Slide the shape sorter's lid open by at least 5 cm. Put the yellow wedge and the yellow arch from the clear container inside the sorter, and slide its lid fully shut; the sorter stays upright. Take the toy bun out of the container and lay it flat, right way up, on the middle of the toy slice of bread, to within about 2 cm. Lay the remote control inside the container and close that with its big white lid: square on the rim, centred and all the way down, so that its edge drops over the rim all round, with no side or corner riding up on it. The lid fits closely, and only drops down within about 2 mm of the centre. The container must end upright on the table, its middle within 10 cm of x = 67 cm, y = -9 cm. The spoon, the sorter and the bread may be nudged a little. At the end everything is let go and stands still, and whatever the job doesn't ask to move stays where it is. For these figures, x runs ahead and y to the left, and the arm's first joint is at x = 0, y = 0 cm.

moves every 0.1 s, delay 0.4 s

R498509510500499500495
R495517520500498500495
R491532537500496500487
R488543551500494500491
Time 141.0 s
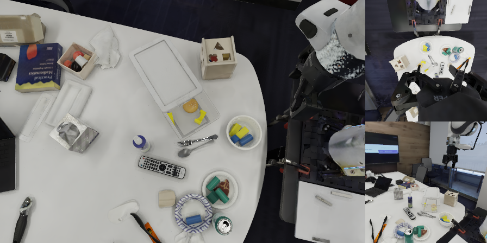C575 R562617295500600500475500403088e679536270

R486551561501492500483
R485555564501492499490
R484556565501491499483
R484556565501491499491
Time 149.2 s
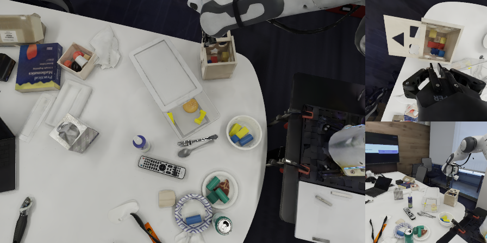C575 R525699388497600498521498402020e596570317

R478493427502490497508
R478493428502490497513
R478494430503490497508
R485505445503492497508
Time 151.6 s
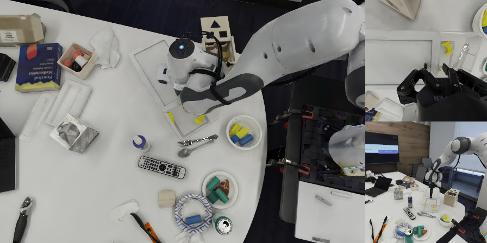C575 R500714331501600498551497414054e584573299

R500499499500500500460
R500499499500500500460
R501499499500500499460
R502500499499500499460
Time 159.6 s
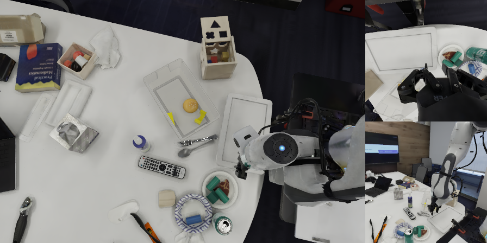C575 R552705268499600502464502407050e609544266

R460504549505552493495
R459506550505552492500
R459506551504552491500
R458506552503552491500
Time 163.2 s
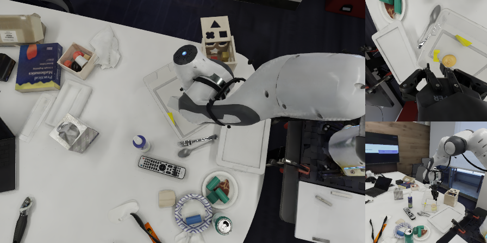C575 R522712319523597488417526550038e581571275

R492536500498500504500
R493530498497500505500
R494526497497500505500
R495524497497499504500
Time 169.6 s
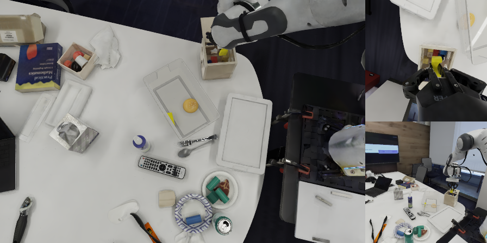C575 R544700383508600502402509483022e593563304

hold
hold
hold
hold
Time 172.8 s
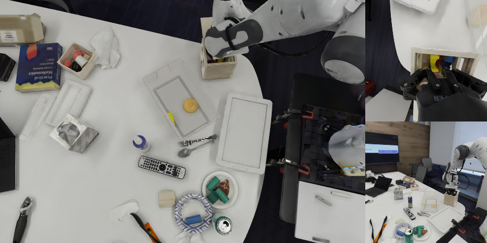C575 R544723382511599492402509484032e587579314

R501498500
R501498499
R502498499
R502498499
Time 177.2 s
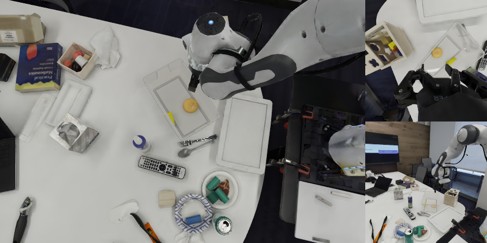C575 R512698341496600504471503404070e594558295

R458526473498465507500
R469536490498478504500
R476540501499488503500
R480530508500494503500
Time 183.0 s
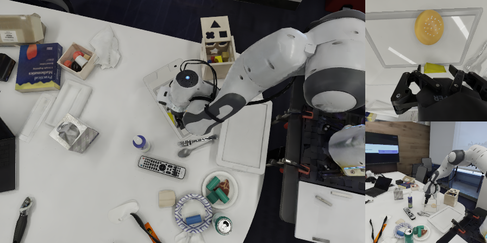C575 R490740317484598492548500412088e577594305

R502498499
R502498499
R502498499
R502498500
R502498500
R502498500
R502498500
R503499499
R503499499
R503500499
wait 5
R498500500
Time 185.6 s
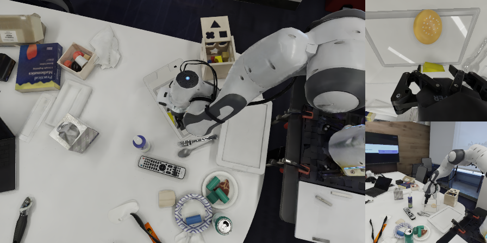C575 R490740316485598492548500413088e578593305

R491502499500502499479
R491503499500502500485
R491503499500502500485
R491503499500502500485
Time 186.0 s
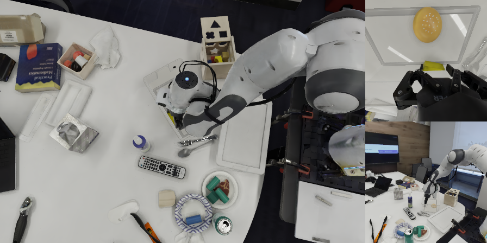C575 R489739316485598492549500413072e577593304

R491503499
R491503499
R491503499
R492504499
R494505499
R496506500
R499505500
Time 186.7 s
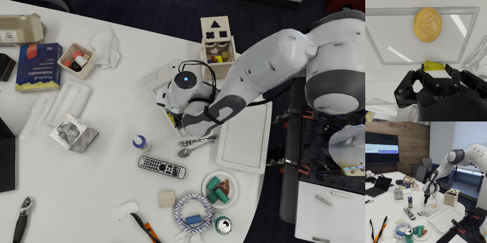C575 R489739315485599492549500413069e577593304

R500504501
R501503501
R501503500
R502503500
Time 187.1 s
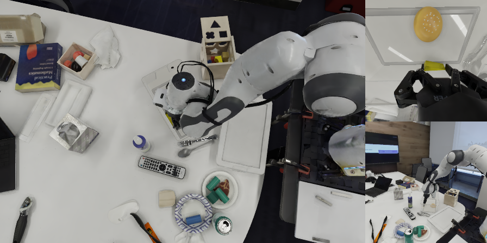C575 R487739315485599492548500412069e577594303

R503490501
R505476501
R506456501
R506436501
R510416500
R514404498
R521400499
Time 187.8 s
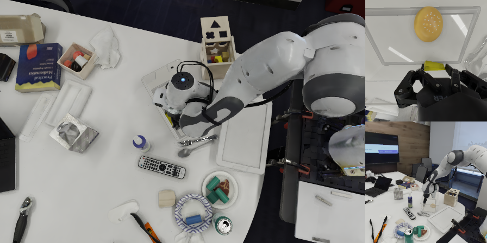C575 R486738315484598492548501412069e577593303

R526400501
R542420518498510497490
R555439534499521496490
R567464548499529495490
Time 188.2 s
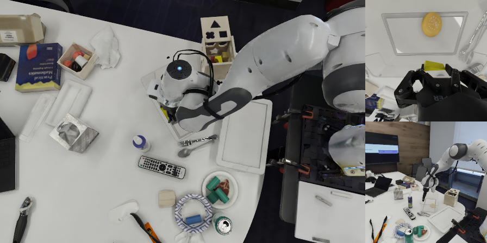C575 R483719317483598493547502412069e581582302

R572481555499532494490
R572490556499533494490
R569492556499533495490
R566492555498534496490
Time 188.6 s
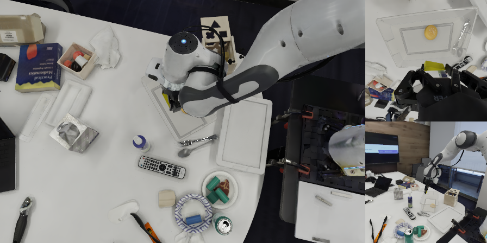C575 R488697325484599496537502407069e590566301

R563491553498534496490
R562490553497534497490
R561490552497534497490
R561490552496533497490
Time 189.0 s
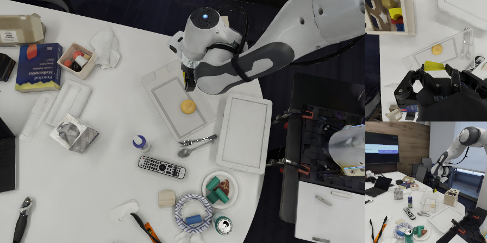C575 R506697346490600501504502400069e595561303

R560491552496533497490
R555494548495532497490
R549497545495531498490
R531505528496521500490
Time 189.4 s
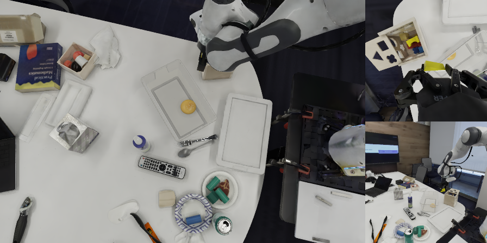C575 R523697367496600504469502405069e599559307

R516514513497512501490
R505514500497506501490
R499510495498503501490
R497504495
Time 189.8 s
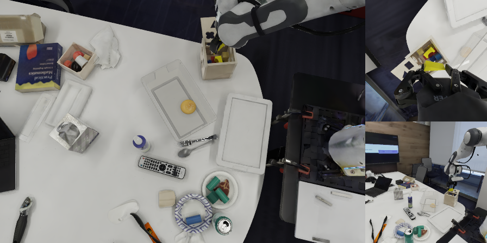C575 R540696384501600503441502419069e601559312

R496500495
R497498496
R498498496
R499498496
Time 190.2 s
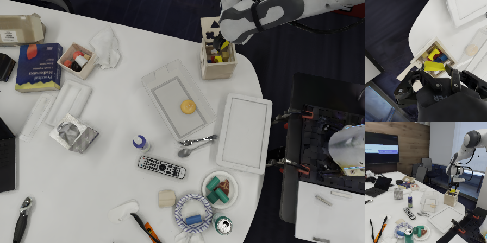C575 R543700386502600501436502423069e601561314

R500498497
R500498497
R501498498
R502498499
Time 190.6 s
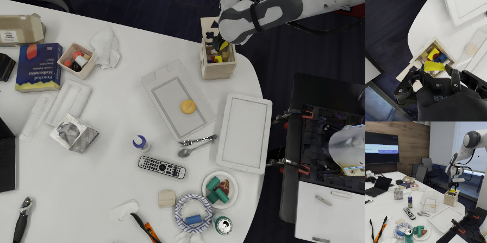C575 R543700386502600501435502424069e601562314

R503498499
R503498499
R503498498
R502499498
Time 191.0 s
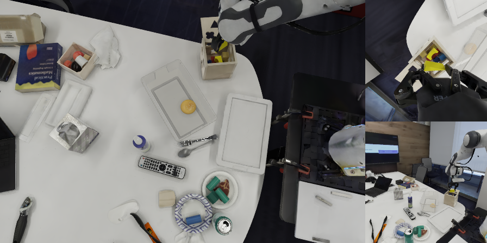C575 R542700386501600500435501424069e601562314

R502499498
hold
hold
hold
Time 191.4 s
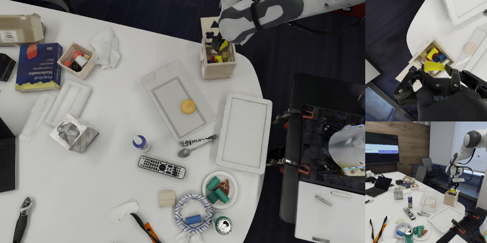C575 R542700386500600500434500425069e601561314

hold
hold
R500514500
R500527500
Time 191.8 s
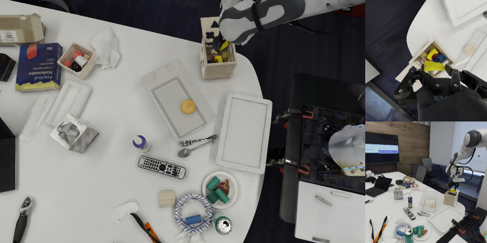C575 R543700385500600500435500424069e601561314

R500540501
R499550503
R498548504
R496542505
R494534507
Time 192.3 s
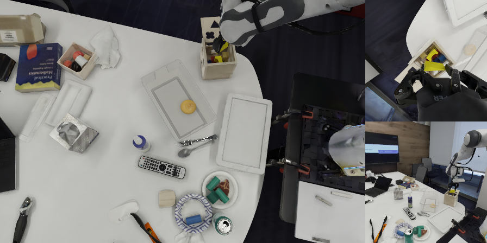C575 R543702385500600500435500424069e601562315

R492528508
R492520509
R492514509
R492510508500500500514
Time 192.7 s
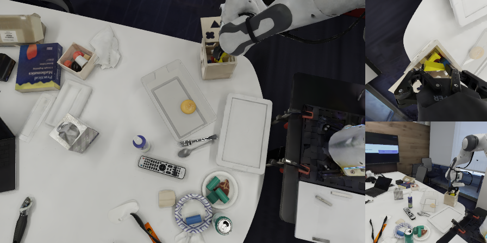C575 R545713383500600500435500424069e598567318

R492508507500500500510
R494507505500500500510
R497506503
R499504501
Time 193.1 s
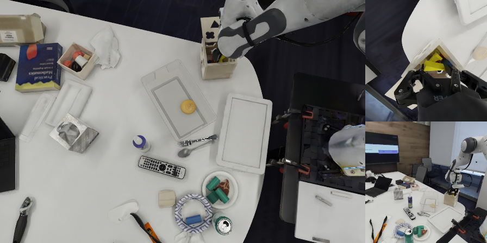C575 R544717384500600500435500424069e597571319

hold
hold
R501498499
R501498498
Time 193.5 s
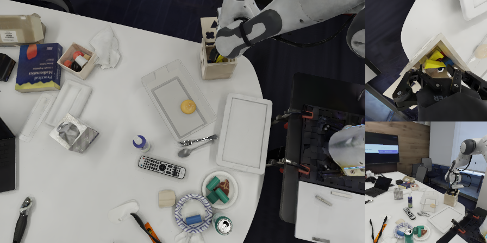C575 R543719385500600501435500424079e596573320

R502498498
R502498498
R501498499
R501498499
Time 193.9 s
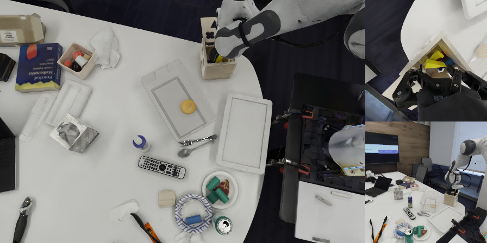C575 R542720386500600501435500424079e595574320

R501498499
R501498499
R501498499
R501498499
R501498499
R501498499
R501498499
R501499499
R502500499
R502500499
R502500499
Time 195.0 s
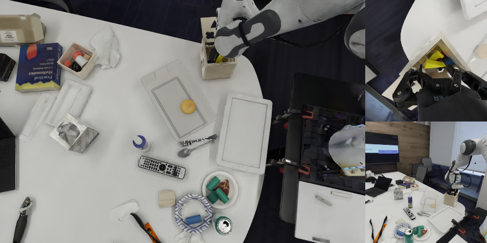C575 R542720386500600500435500424079e595573320

hold
hold
hold
hold
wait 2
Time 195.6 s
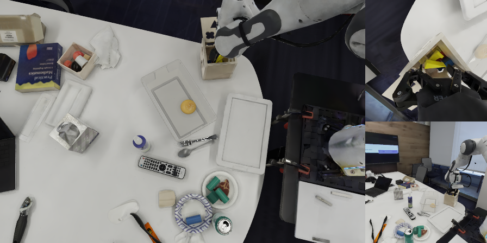C575 R543720385500600500435500424079e595573320

hold
R500487501
R500474501
R501457502
R502446503
R501454526503490496483
R500468547507480493483
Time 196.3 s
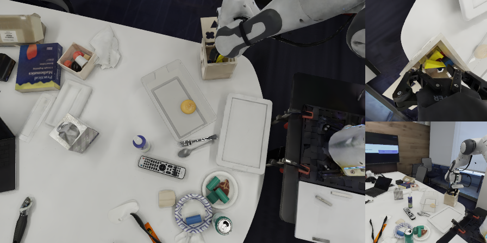C575 R543719385500600500435500424079e596573320

R497486569511472491469
R493500583513469491478
R489509591515467492468
R487514595516466493477
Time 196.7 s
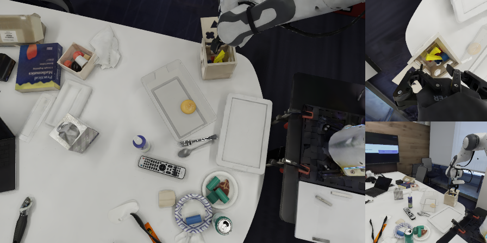C575 R542704389499600501438500421071e600566318

R484516597516466494469
R481515599517466496478
R480525585515470498478
R480536569513475499487
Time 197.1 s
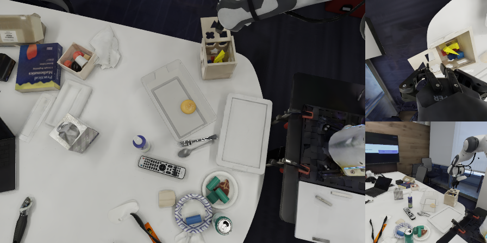C575 R542699409503599513465514407036e600570322

R482545537509484500494
R484550512507490500500
R485538487505495500500
R487524471504496500500
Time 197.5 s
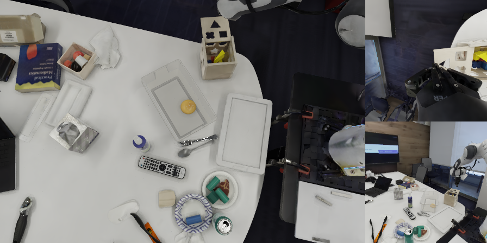C575 R542701434501596527497527404003e600582331

R492511461503498500500
R498503455
R504500449
R506499445
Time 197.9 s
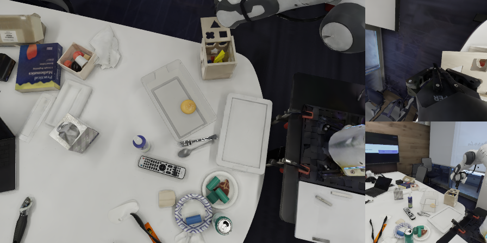C575 R540712437498595532507532405000e599591334

R507499443
R508499444
R508499453
R507499462
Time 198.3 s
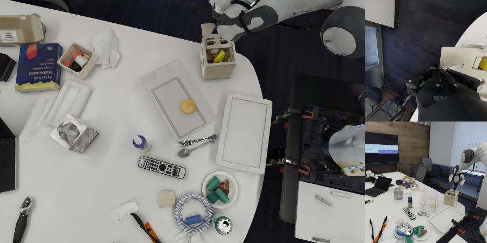C575 R538714428496594533509533406000e597588331

R506499471
R505499477
R504500484
R502500489
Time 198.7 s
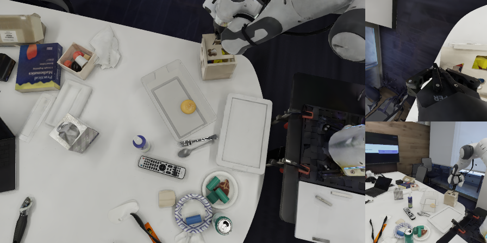C575 R539714413497594533509533406000e594580323

R501500493
R500501496
R499501496
R499501496
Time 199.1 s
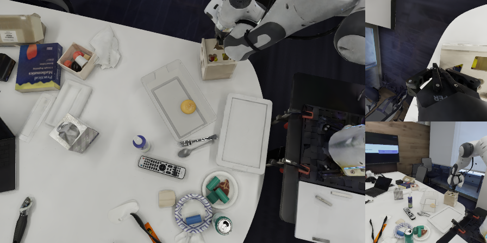C575 R540714407497594533509533406000e594576320

R499501496
R499501496
R499501497
R499501499
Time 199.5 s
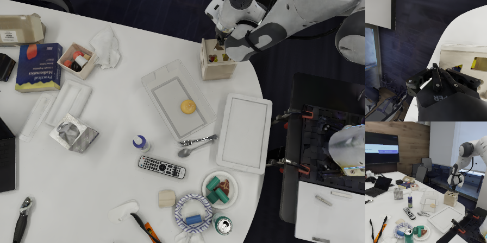C575 R541714407497594533509533406000e594576320

hold
hold
hold
R500490504
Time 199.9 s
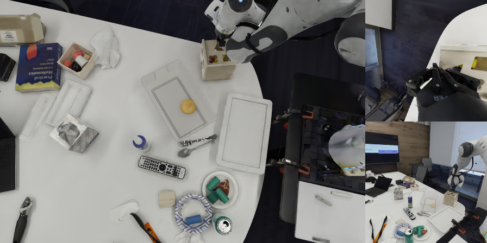C575 R541714406498594534508534406000e593576319

R501479507
R498462500499499500514
R496448492498499500500
R488457467494497499515
R479471443491495498506
R473487426489493497518
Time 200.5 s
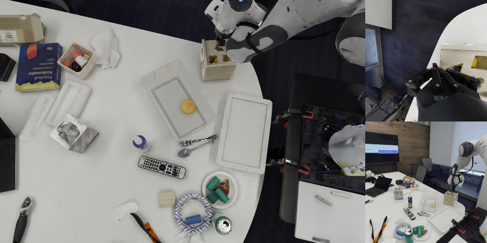C575 R540712406497594534507535406002e594574319

R470496419489492497514
R470500420489492497525
R471500423488493498515
R471498426488494498527
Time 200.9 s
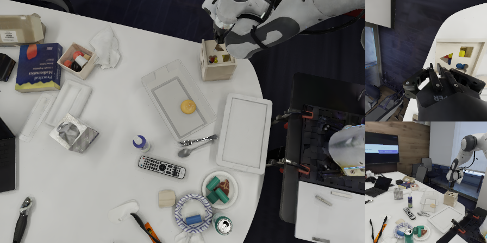C575 R535701398496595530509530405020e597566314

R470497427488495498520
R469496427488495498525
R468497426488495498517
R468500429488495497528
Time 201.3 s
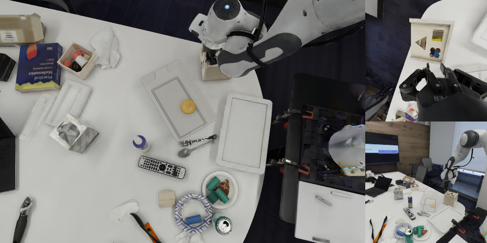C575 R525702372497598520519520404044e596562308

R468504433489495497521
R473518454492497498513
R478532473494499499500
R484548491496501500500
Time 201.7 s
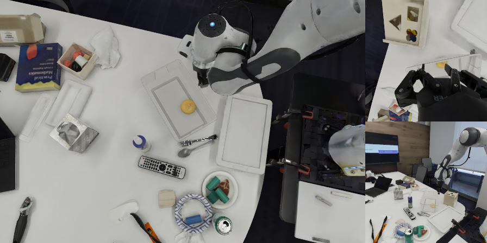C575 R516703348498600509527509404071e595561304

R486557502497502500500
R484561506498502502500
R483562508498502502500
R483560509498502502500
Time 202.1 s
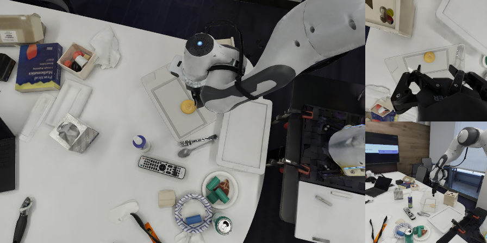C575 R511707331501600502532502405088e592563301

R483558510499502502500
R482549510499502503500
R483540510499502503500
R484533510499501503500
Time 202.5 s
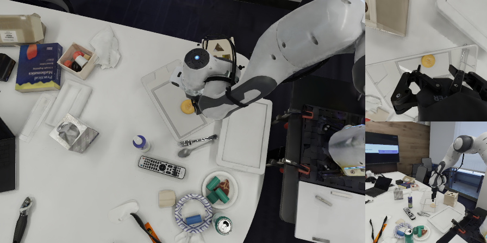C575 R512723330502600501532500405088e586573303

R484529511
R485526510
R486526510
R487520510
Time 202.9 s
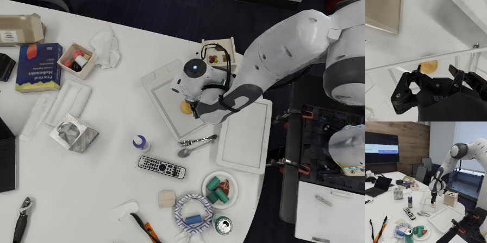C575 R511735330502600500531499405088e581582305

R487514510
R487509510
R488507509
R489506508
